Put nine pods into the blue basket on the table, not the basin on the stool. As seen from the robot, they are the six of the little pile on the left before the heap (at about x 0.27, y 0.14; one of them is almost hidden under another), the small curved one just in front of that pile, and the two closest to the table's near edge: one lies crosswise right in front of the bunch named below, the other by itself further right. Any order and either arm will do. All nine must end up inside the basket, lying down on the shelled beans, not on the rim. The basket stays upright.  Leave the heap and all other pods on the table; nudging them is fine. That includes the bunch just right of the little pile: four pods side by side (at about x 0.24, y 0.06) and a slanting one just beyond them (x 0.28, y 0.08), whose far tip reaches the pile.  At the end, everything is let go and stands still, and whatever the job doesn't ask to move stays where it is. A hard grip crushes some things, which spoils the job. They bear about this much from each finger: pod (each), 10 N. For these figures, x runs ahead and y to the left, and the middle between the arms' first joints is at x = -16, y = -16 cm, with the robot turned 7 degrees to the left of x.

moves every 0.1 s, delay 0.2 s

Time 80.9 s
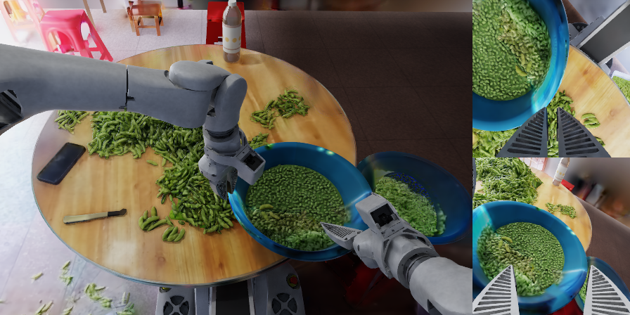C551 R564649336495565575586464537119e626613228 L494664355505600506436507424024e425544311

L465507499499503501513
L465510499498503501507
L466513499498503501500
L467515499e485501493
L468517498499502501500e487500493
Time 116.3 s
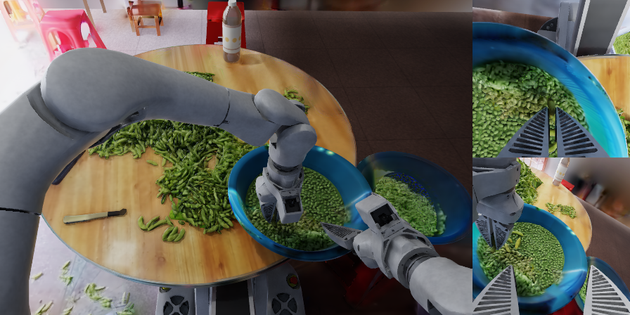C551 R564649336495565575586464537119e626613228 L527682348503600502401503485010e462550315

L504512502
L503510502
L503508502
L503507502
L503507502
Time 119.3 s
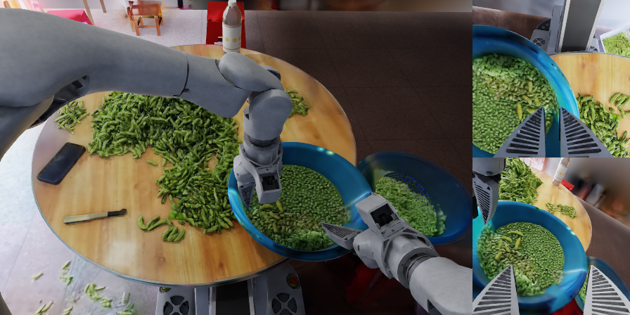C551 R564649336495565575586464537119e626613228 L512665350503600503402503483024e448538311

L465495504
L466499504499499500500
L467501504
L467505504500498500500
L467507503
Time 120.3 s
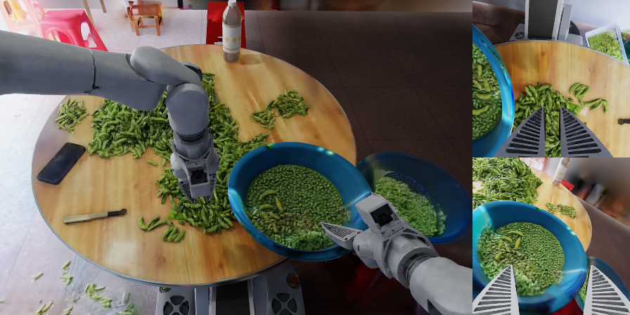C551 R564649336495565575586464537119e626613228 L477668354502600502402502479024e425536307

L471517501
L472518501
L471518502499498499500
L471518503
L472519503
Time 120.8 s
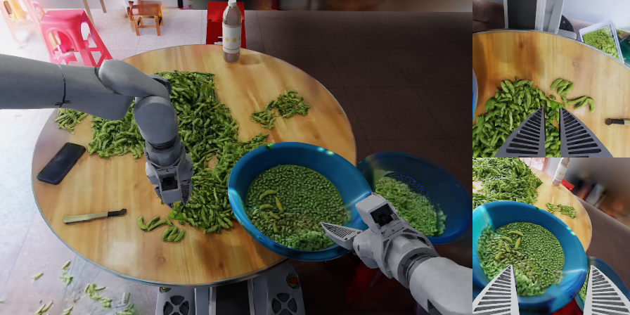C551 R564649336495565575586464537119e626613228 L462676355501600501402501478024e416540306

L473520502499499500500
L472521501e483520500
L472522502499498500500e482521500
L472523500
L475522500
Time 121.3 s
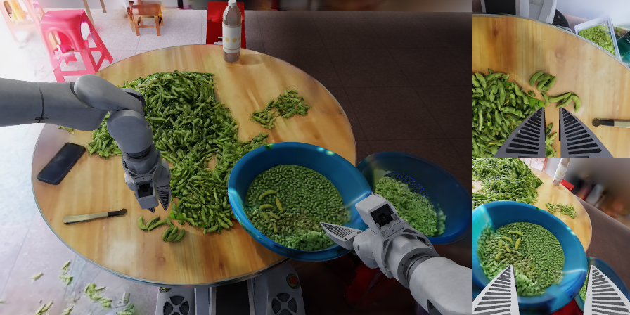C551 R564649336495565575586464537119e626613228 L448685357501600501403501477024e409546305

L479519500
L483515500
L490509499
L492508499
L491509500
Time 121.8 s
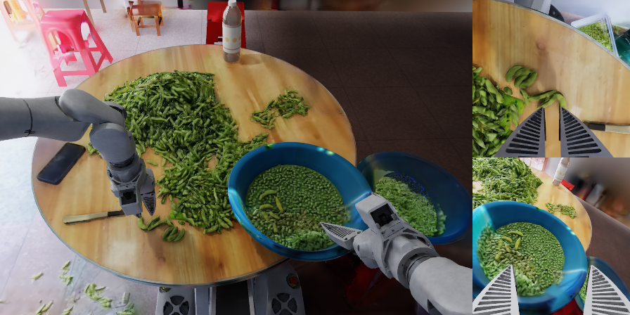C551 R564649336495565575586464537119e626613228 L438694357501600501403501475024e405553305

L491509499e494510500
L493507499e494509499
L493506498
L493505499
L495504500
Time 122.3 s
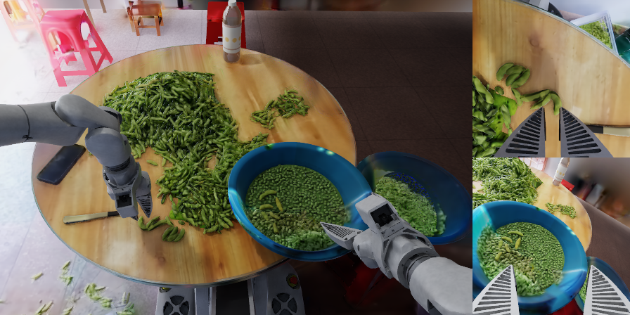C551 R564649336495565575586464537119e626613228 L435697357501600501403502475024e403556305

L496504500
L495505499
L496504499
L497502499
L498501499
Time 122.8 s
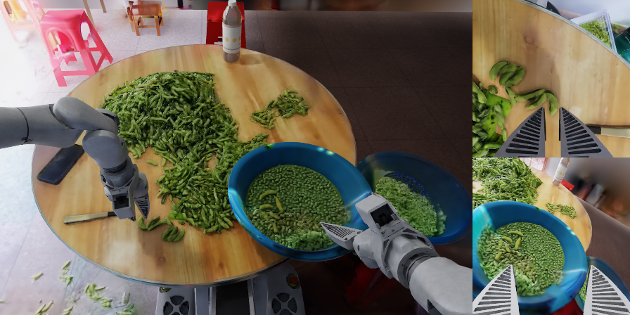C551 R564649336495565575586464537119e626613228 L433699358501600501403501475024e403557305

L499501499
L499501499
L499501499
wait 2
L499504500500501500500
L499508500500502500500
L500508500
L501507500
L501506500
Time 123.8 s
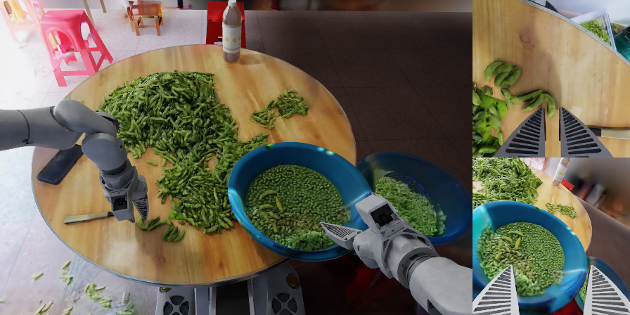C551 R564649336495565575586464537119e626613228 L432701357501600500403501476024e403558306

L501506501
L500505502
L500504502
L501503502
L501502502
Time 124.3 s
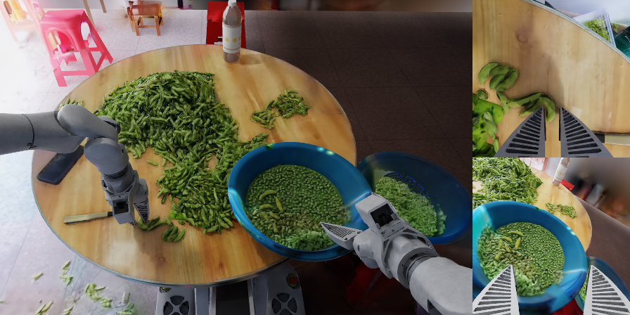C551 R564649336495565575586464537119e626613228 L432704357501600500403501477024e404560307

L501500502500500500490
L501500503500500500490
L501500502500500500494
hold
hold
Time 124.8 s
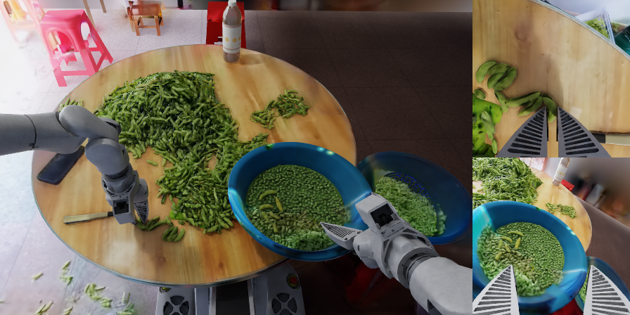C551 R564649336495565575586464537119e626613228 L431705357501600500403501477015e404560307

hold
L501495500
L501491500
L500484500
L499479499
L499485500e493496493
L499494500e494501496
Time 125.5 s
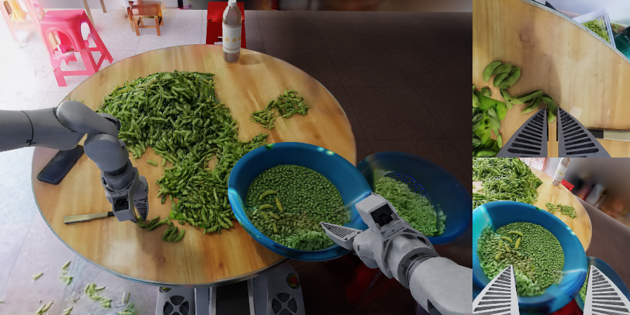C551 R564649336495565575586464537119e626613228 L432701358501600500403501477015e404559306

L498501497
L498502497
L498501498
L498500499
hold
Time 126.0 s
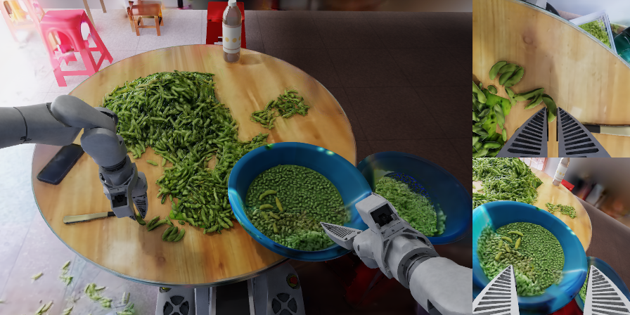C551 R564649336495565575586464537119e626613228 L432698358502600500403502476015e402558305

hold
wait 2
L508493496501500500500
L516485492502499499500
L525477490502497498500
L529473489503496497500
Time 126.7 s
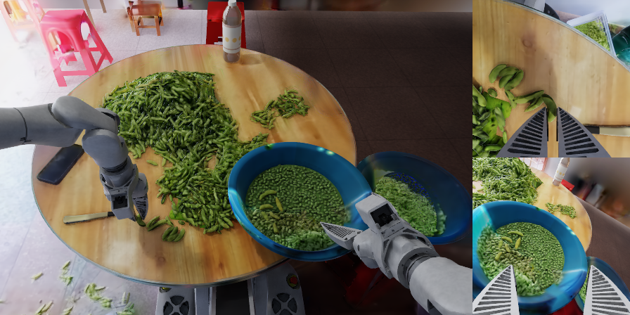C551 R564649336495565575586464537119e626613228 L434697356501600500403501477015e401557304

L534467489503496497500
L538463489503496497500
L541461491504496497500e495487489
L541462491504496497500e498487491
L540465491502496497500
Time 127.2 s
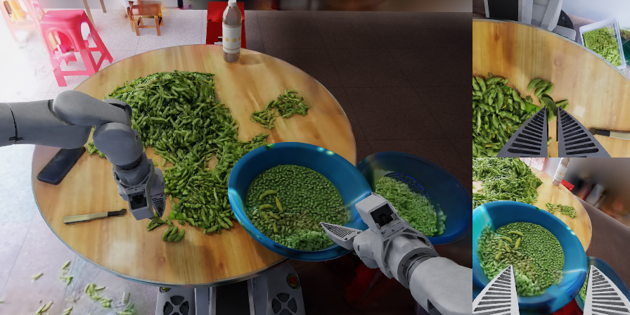C551 R564649336495565575586464537119e626613228 L450682351505600505404506472015e399549298

L541465495503497498500
L537471498503497498500
L533476498503497498500
L532480499502496497500
L532483500502497497500
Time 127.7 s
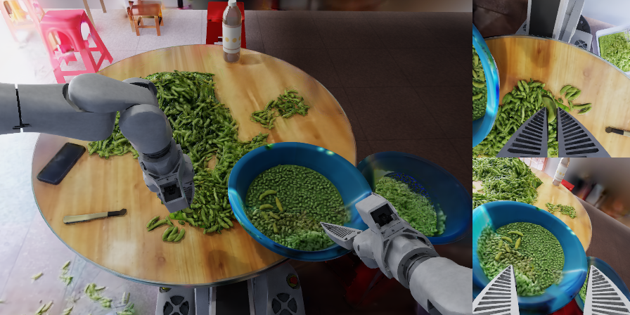C551 R564649336495565575586464537119e626613228 L470665349509599511406512467015e402541296

L533487502503497497500
L535490503503497497500
L536496504502496497500
L536501505502496497500
L535506508502496497500
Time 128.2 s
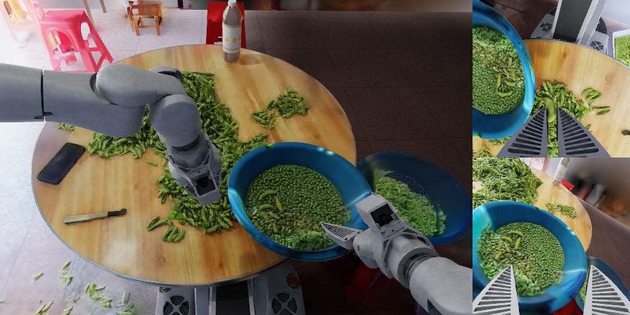C551 R564649336495565575586464537119e626613228 L487657351513598517409519463015e409537299

L534509508502497497500
L533513509502497497500
L532516509502496497500
L531519510501496497500
L530521510501496497500
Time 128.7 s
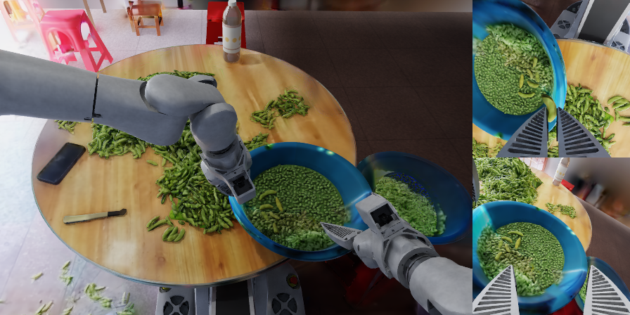C551 R564649336495565575586464537119e626613228 L504660356517596523412525459015e420539307

L528522510502496497500e520524517
L528523510502497497500e519526517
L526525511501497497500
L526524513502496497500
L526524514502497497500
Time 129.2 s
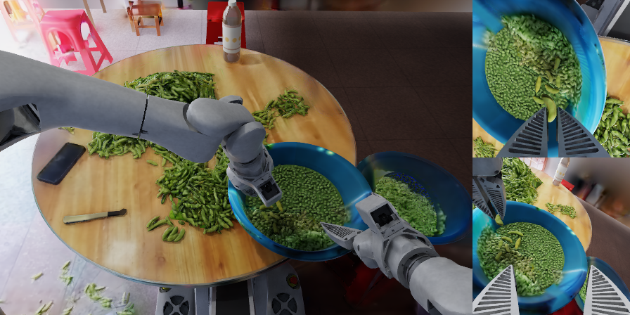C551 R564649336495565575586464537119e626613228 L518670362521594527416531455015e431548315

L526524513501498498500
L523523512
L520519510e517522507
L517516508501500499500e513520505
L508512503
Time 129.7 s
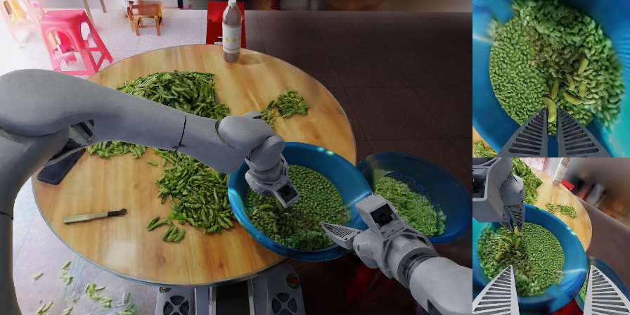C551 R564649336495565575586464537119e626613228 L530681369522593530419535453015e442557320

L506509503
L507508506
L508509505
L506508504
L504507503
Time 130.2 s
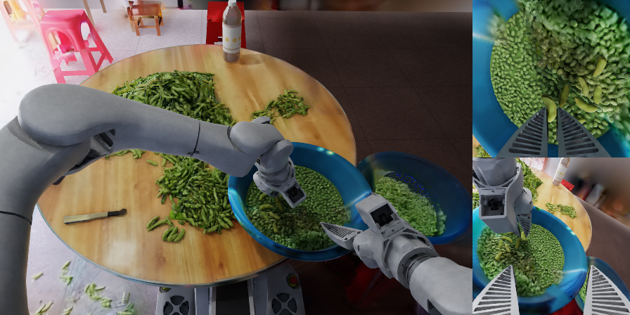C551 R564649336495565575586464537119e626613228 L535685372523592531420536453015e446563321

L504505503
L504505503
L504505503
L503505503
L502504503
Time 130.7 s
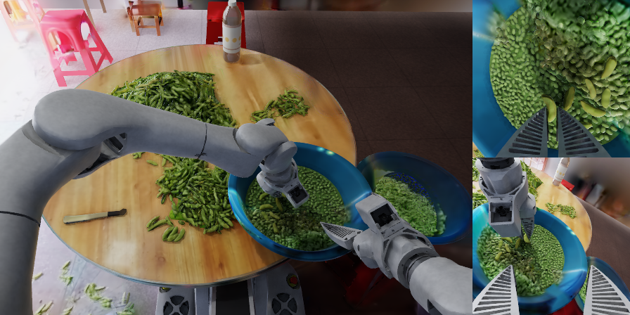C551 R564649336495565575586464537119e626613228 L537688373523592531420536453015e449565321

L501502502500499500506
L501501501500499500506
hold
hold
hold
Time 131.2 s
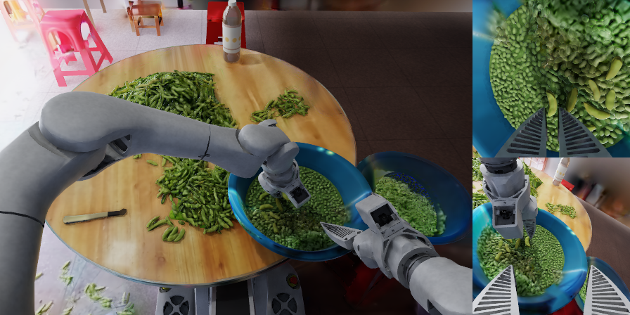C551 R564649336495565575586464537119e626613228 L538689374523592531419536453019e450566321

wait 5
L492491499499500500500
L485482498498499500500
L477472497497497501500
L472468496497497501500
L465465497497496501500
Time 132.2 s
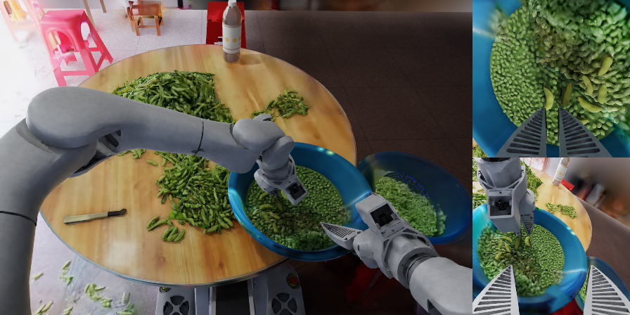C551 R564649336495565575586464537119e626613228 L534685373522593529421535450019e446563321

L461464496496496502500
L463469497496496502500e466486492
L467474497497496501500e470490492
L467482496497496501500
L466484495496496502500
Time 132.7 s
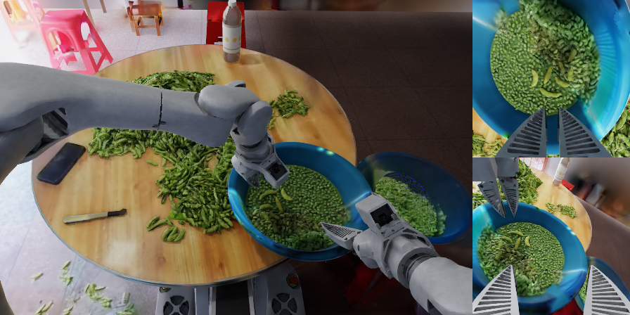C551 R564649336495565575586464537119e626613228 L517670370518595524424529442019e432553317

L465488495496496502500
L464491494497496502500
L463495493496496502500
L463498494496496502500
L464502494496496502540
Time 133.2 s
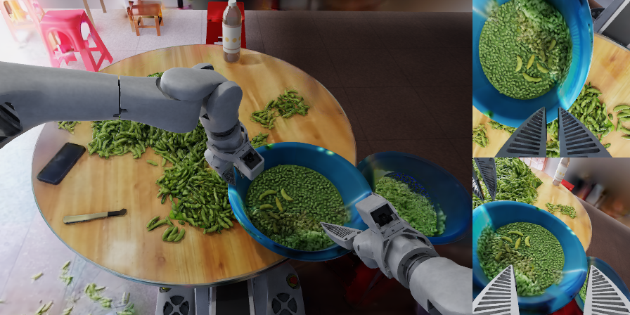C551 R564649336495565575586464537119e626613228 L501664367514597519428523435019e421549312

L465505493496496502540
L466509493496496502527
L467511493497497502508e487496491
L467514494497497502500e489496492
L471512496497496501500
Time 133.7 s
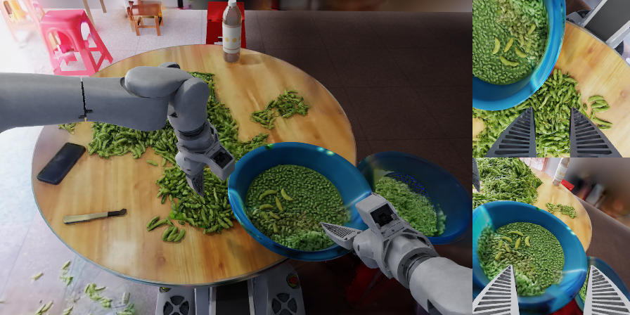C551 R564649336495565575586464537119e626613228 L483667364509599513433516428061e411550308

L471515496497496501500
L471517495497496502500
L471520496497496503500
L471521496497496503500
L471522495496496502500
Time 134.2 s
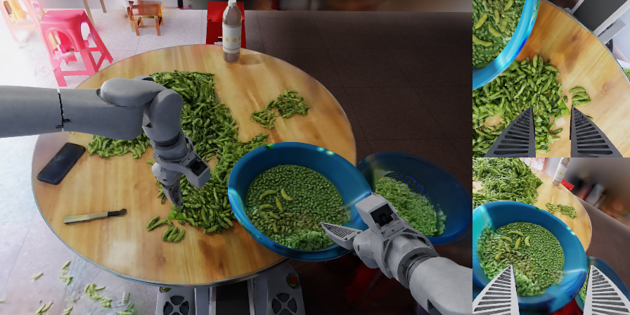C551 R564649336495565575586464537119e626613228 L468675361506600508438510422062e406551305

L471523495496496502500
L471524496497497502500e498504500
L473524495498497502500e498504500
L487510500
L488510500
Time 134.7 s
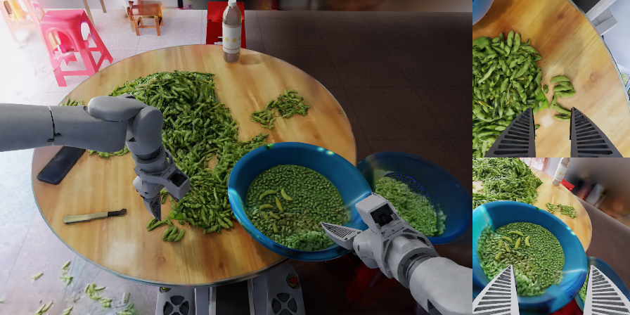C551 R564649336495565575586464537119e626613228 L454688357502600501443502418062e403555305

L484515499
L483516498
L490509499499500501500
L492507499e501500501
L492508498
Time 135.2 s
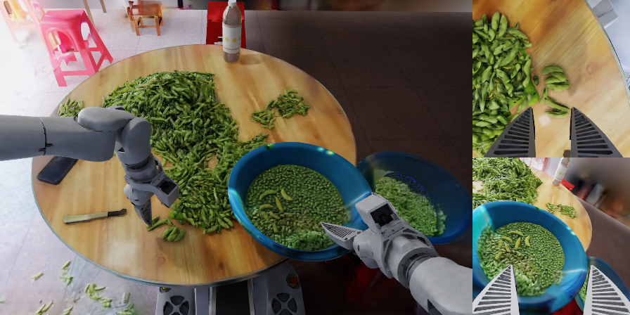C551 R564649336495565575586464537119e626613228 L447694357501600501444502417062e401558304

L493507499
L495505500
L494505500
L495504500
L495504500
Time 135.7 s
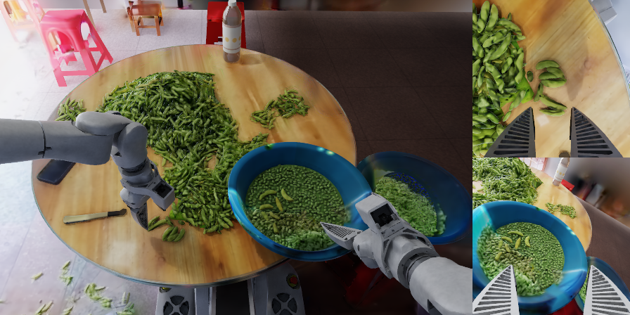C551 R564649336495565575586464537119e626613228 L444697356501600500445500417062e401559305

L495504500
L495505500
L496504500
L498502500
hold
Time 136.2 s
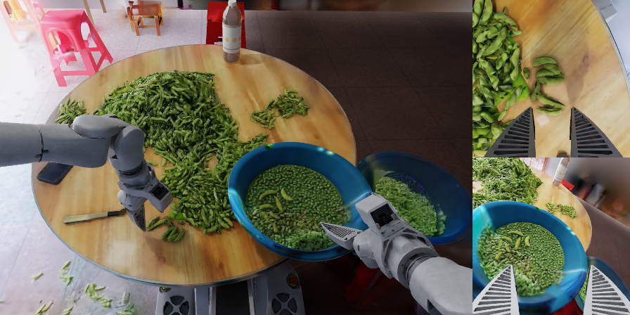C551 R564649336495565575586464537119e626613228 L442699356501600500445500417062e400559304

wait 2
L499501502501503500500
L498503503501505500500
L498503504500505500500
L499503504500505500500
L499503504500506500500
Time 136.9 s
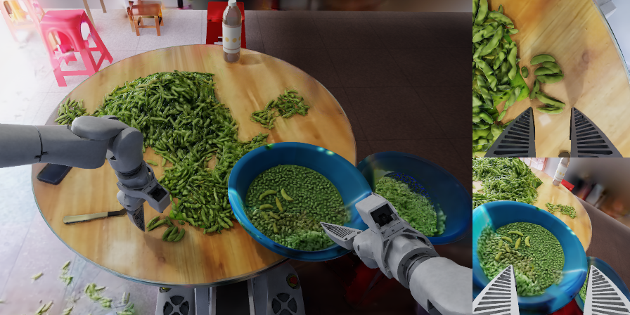C551 R564649336495565575586464537119e626613228 L441700356501600501441501419062e400560304

L499503503500506500500
L499505502500504500500
L500505500
L500505500
L500505500
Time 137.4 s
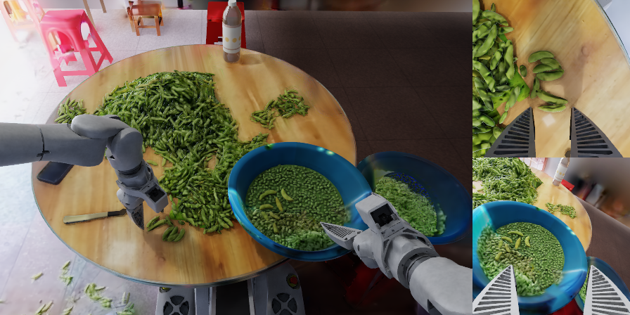C551 R564649336495565575586464537119e626613228 L441702358501600501436501423062e401561305

L500505500
L500505500
L499504500
L499503500
L500503500
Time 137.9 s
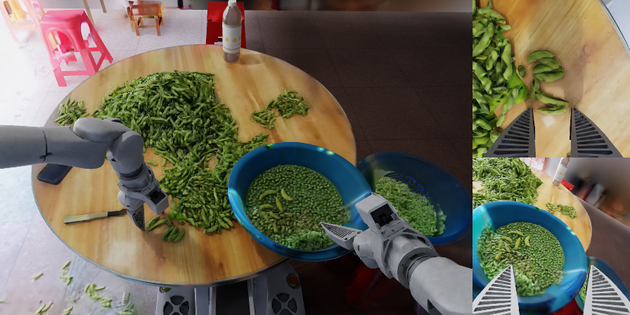C551 R564649336495565575586464537119e626613228 L441704358501600501436501424062e402562306

L500503500
hold
hold
L500500500500500500482
L500500500500500500482
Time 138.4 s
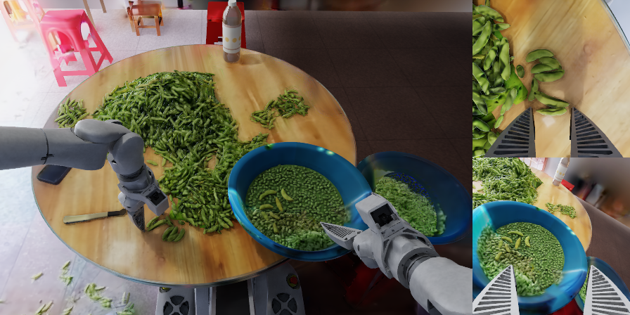C551 R564649336495565575586464537119e626613228 L441705358501600501436501424062e402563306

L500500500500500500491
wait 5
L500496500
L500492500
L500484500
L501479499
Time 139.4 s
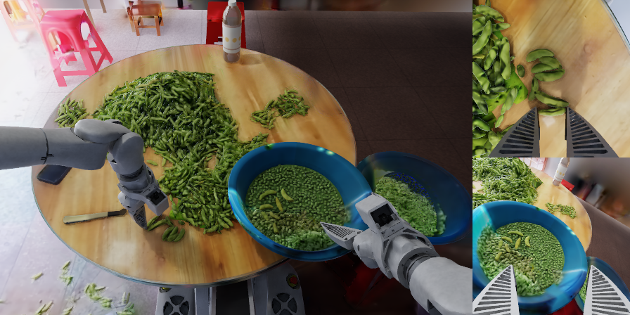C551 R564649336495565575586464537119e626613228 L441704358501600501436501424045e402562306

L502485499
L502493499
L502497498
L502498498
L502498498
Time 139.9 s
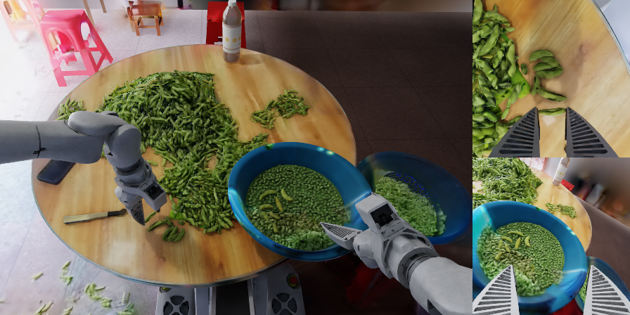C551 R564649336495565575586464537119e626613228 L440699358500600501436501424045e401560304

L502498498
L502499499
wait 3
L507492496501501499500
L514484493
L520475493504500498500
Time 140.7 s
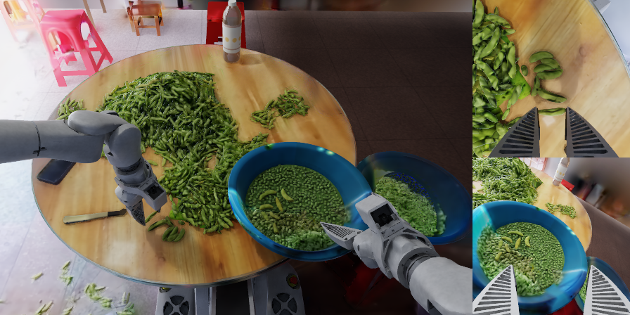C551 R564649336495565575586464537119e626613228 L441698357501600501435501424045e400559304

L525470494505500498500
L532465494506501497500
L536463494506501497500
L539463496505501497500
L539465499505501497500
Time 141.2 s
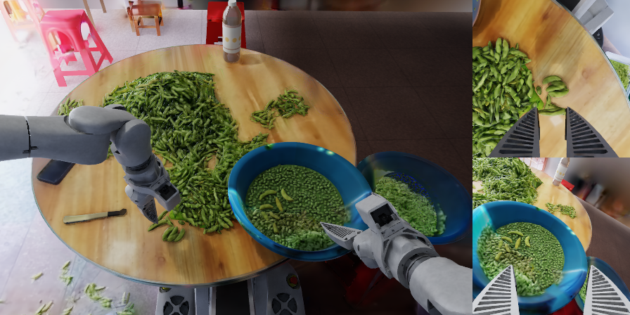C551 R564649336495565575586464537119e626613228 L454685353505600507434509425045e399552300

L535472501505501498500
L533477502506500498500
L532480504506501497500e507496504
L531482506505501497500e507498505
L530487506504501498500
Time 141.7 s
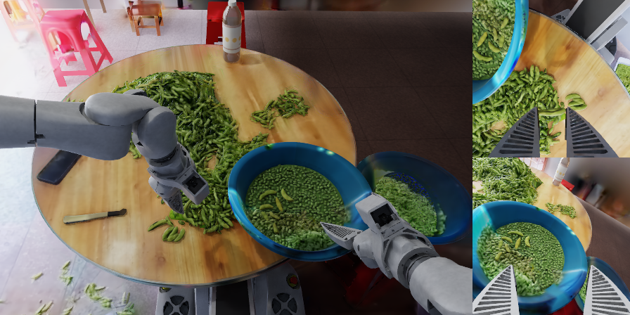C551 R564649336495565575586464537119e626613228 L473669353510598516434519428045e402545299

L531488507504501498500
L532490510505501497500
L533492512505500497500
L532494514505500497500
L532496516505501498500e517510515
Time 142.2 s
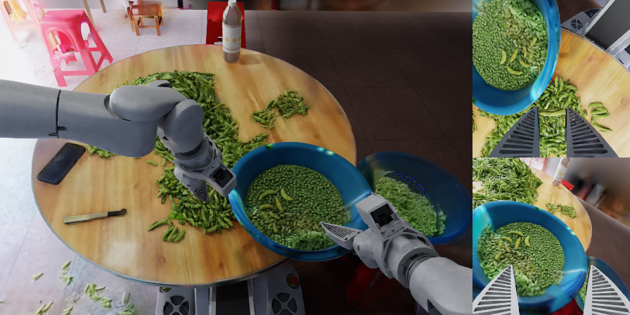C551 R564649336495565575586464537119e626613228 L490662357516596524433528431045e408544303

L532500517505501498500e518513516
L530505517504500498500
L531506520505500497500
L531507522506501497500
L530511522505501497500
